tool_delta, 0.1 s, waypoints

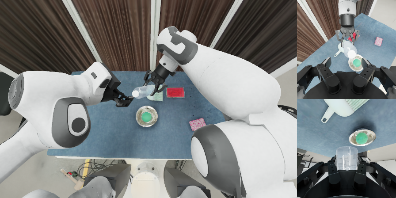R -3 616 310, -56 66 -50, 70 6 -71, 50. L -101 470 233, 45 80 39, 64 1 -77, 84. Camera 800, 0 92 38, 100 1 0

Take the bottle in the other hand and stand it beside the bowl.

R477505500501500507460 L494509488499505500501
